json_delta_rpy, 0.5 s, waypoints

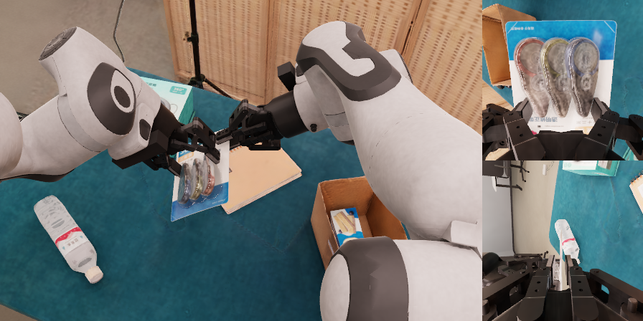R 528 151 277, -36 77 -52, 22 -48 -85, 14. L 468 186 255, 21 -49 -85, -35 77 -53, 71. Camera -1 -119 1001, 55 25 -80, 42 -91 0

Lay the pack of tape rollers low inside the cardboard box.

{"right": {"position": {"x": 1.0, "y": -1.0, "z": -1.0}, "rotation": {"roll": 0.0, "pitch": -0.1, "yaw": -0.2}, "grip": 0.01}, "left": {"position": {"x": 0.7, "y": 0.4, "z": 0.7}, "rotation": {"roll": 0.0, "pitch": -0.1, "yaw": 0.1}, "grip": 1.00}}
